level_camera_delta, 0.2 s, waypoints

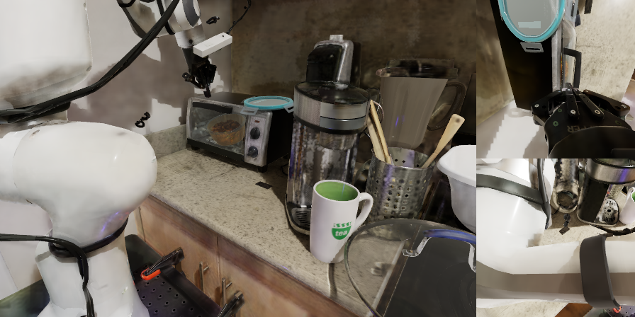R -109 159 949, 19 96 22, -62 29 -73, 0. Camera 410, -1 39 92, 100 1 0

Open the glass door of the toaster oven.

R500512499500500500499
